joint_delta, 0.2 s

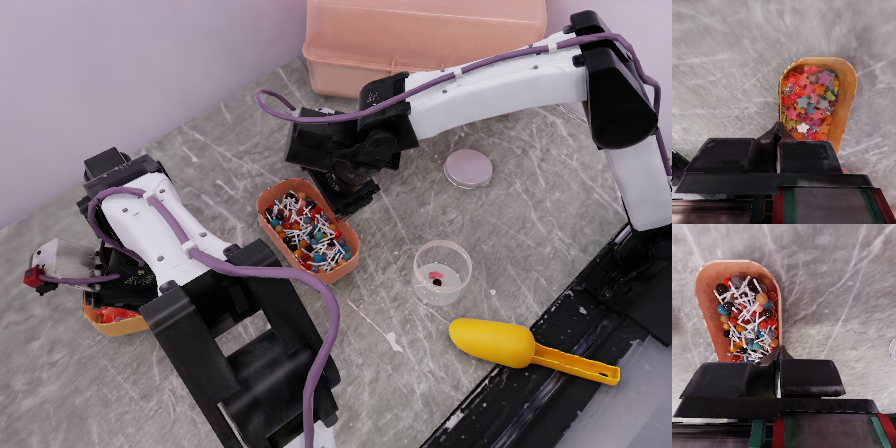R joints 44 125 102 -50 21 48, 362 -5 60, 45 -6 -89, -13 -99 0, 2. L joints -6 114 93 -60 -25 -65, 402 302 82, 18 40 -90, 88 -48 -4, 2. Camera -4 345 742, 42 -40 -81, -68 -73 0

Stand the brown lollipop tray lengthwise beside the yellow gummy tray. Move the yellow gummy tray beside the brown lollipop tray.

R529583666449480441498 L496477527477491492498
